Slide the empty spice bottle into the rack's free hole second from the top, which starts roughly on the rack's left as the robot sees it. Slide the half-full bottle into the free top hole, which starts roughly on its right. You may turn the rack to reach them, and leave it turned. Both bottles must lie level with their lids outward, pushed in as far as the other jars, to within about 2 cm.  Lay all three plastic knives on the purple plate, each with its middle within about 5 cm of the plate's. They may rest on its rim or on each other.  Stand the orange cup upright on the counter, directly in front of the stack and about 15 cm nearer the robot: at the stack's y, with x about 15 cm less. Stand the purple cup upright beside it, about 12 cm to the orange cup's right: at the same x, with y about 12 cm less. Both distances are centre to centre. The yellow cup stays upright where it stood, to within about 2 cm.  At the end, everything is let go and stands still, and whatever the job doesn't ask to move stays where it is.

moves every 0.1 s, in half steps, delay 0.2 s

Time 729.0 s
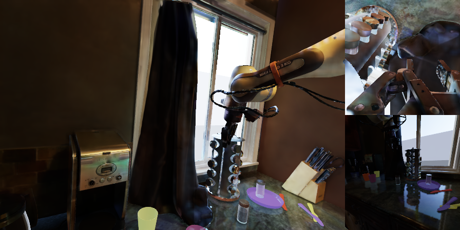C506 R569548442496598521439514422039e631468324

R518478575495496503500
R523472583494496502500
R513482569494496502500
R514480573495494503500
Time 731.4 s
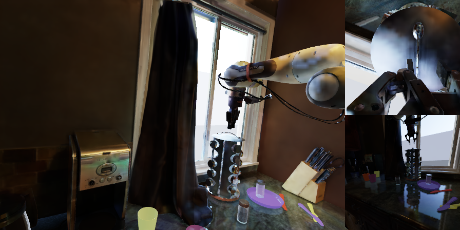C506 R587535483499599512434508425039e619485360

R485512513498490504500
R486512512498492504500
R488512511498492504500
R490512510498492504500
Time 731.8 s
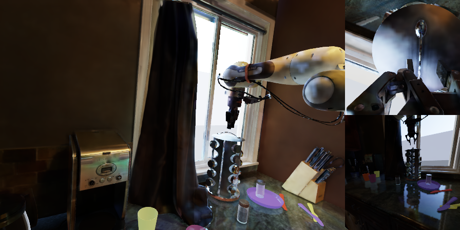C506 R587535484499599511435508424039e618487362

R495510506
R498504504
hold
hold
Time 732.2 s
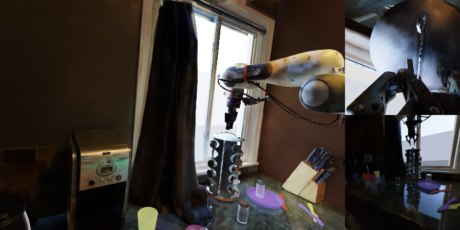C506 R585537485497599510438506422039e618488364

hold
hold
hold
hold
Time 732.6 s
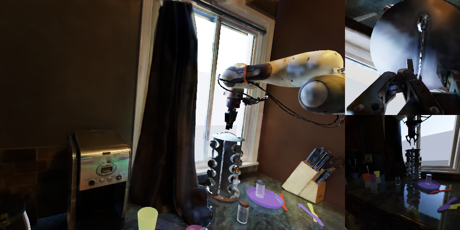C506 R585537485497599511438506422039e618489364

R502514499496502498500
R502522499491502497500
R501528502491502497500
R498524508493502497500
R498520511493502497500
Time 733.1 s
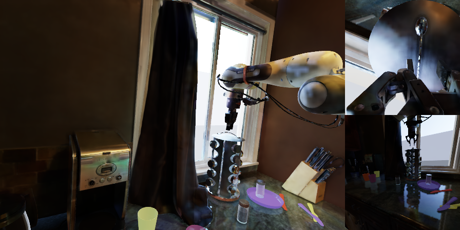C506 R586539484498600507438504422039e618490365

R498518511493500497500
R498516511494500499500
R498518511494500499500
R500520510493500497500
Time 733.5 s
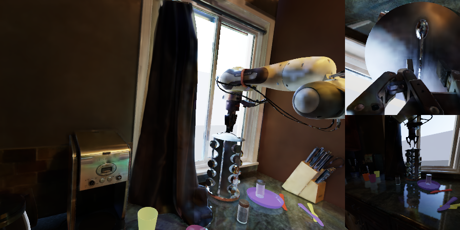C506 R586542484499600503438502422039e617493369

R498514508
R497508509
R497504509500500500460
R497500507503500501460
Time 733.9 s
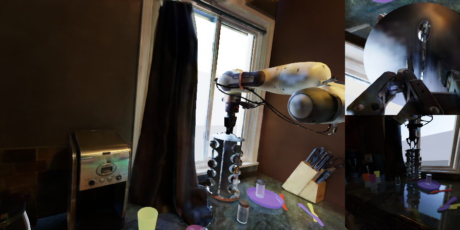C506 R586544485500600500438500422039e616496372

R496500505501500502464
R498500504501500502473
R498500504501500502483
R498500504500500500492
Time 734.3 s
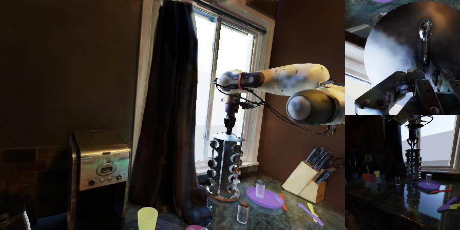C506 R586544485500600500438500422008e616497372

R498500504502500499492
R498500504502500499492
R498500504
R498500504
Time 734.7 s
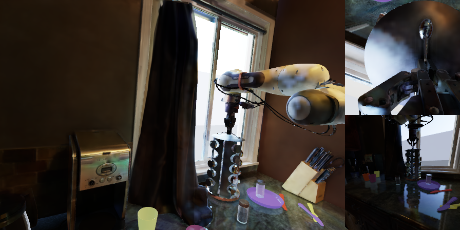C506 R586544485500600500438500422008e616498372

R498500504
R498500504
R498500504502466499492
R498500504502432499492
R498500504500406500492
R497500502501394502492
R497500502501388502492
R496500501501386502492
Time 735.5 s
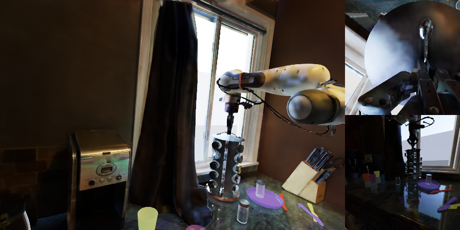C506 R586544485500600500472500404008e617498373

R496500501500418500492
R497500499500452500492
R496500498500478500492
R496500498500490500492
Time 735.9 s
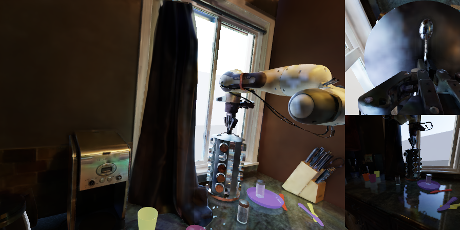C506 R587544485500600500517500402008e618498373

R496500498
hold
R496500498
hold
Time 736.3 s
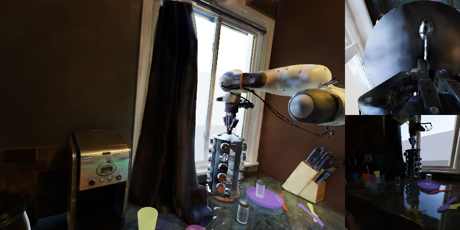C506 R587544485500600500521500402008e618498373

hold
hold
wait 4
R496500498500500500528
R496500498500500500528
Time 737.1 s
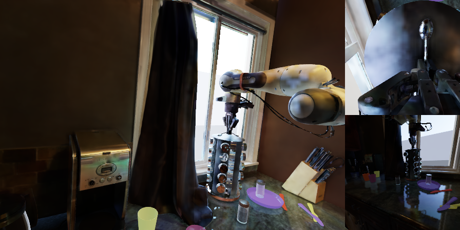C506 R586544485500600500522500402008e618498373

R499500498500500500527
R508500502502502499518
R516500501502502499509
R517502500
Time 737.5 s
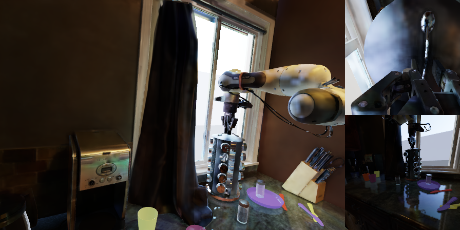C506 R584544485499600500523501403036e617498373

R516502499
R514502495
R508500494
R503498493
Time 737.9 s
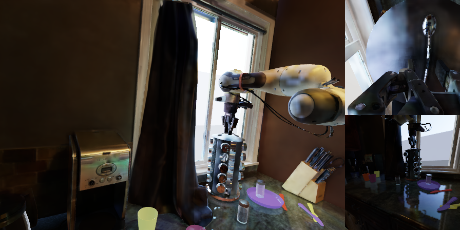C506 R586545486499600501522501402036e618497373

R501496494
R498498497
R508458494513504505500
R516418491527508508500
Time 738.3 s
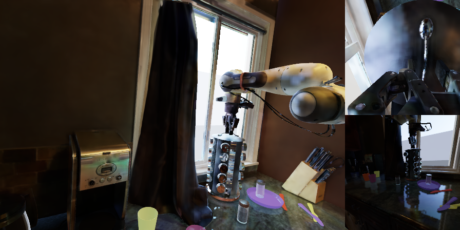C506 R586544485499600501522502402036e619494370

R545424481523520506500
R575448468512534504500
R578482468502534503500
R582512478497538502500
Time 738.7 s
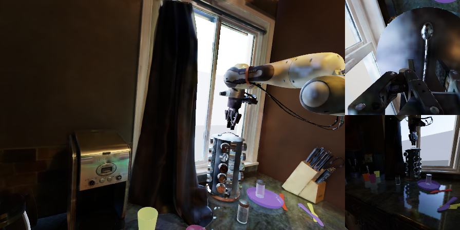C506 R591533485497599512515513402036e621488364

R582524485497542502500
R566522491497538502500
R568524492498540504500
R569526494498544504500
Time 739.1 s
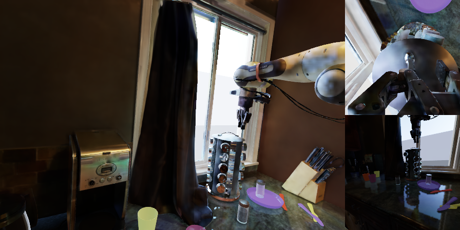C506 R605535482499599511496511401036e625482358

R553520495498538504500
R549532498496540505500
R548542499497546507500
R533536502499536506500
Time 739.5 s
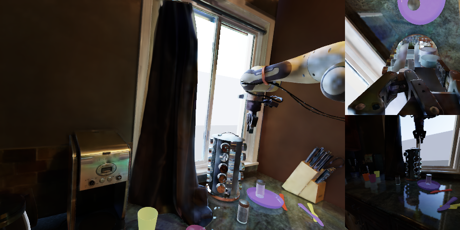C506 R616540481501600509477509403036e628481356

R531548503499538506536
R529556504499542506536
R521548505499538506532
R519558506499538506523
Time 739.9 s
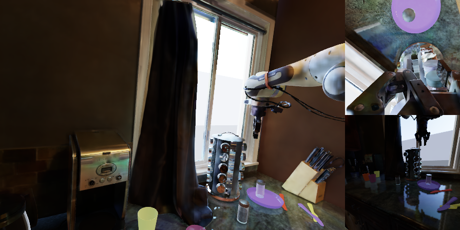C506 R624548481502600508459508409048e629480356

R518566509499540506515
R515562511499538506506
R517570515498540504500
R518576519498542504500
